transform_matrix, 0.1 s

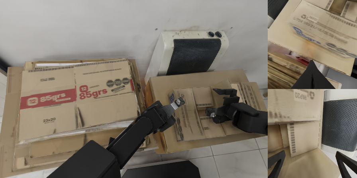R 479 -123 142, 67 7 -74, 74 -1 68, 99. L 445 103 132, 29 -58 -76, -89 -45 0, 0. Camera 315 322 733, 38 -15 -92, -12 -99 11
right matrix: -0.040 0.737 0.674 0.479 0.998 -0.005 0.066 -0.123 0.052 0.676 -0.736 0.142; gripper: 0.099
left matrix: 0.340 -0.893 0.293 0.445 -0.682 -0.449 -0.577 0.103 0.647 -0.004 -0.763 0.132; gripper: 0.000

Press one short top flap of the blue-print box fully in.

right matrix: -0.040 0.744 0.667 0.476 0.998 -0.001 0.061 -0.123 0.046 0.668 -0.743 0.137; gripper: 0.100
left matrix: 0.340 -0.894 0.291 0.445 -0.683 -0.448 -0.578 0.103 0.647 -0.002 -0.763 0.132
